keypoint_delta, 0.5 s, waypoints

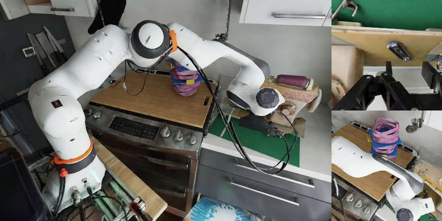R 444 526 704, 34 66 67, -89 -1 46, 50. Camera 646, -1 59 81, 100 2 0

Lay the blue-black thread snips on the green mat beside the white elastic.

R511510501492495511497496502
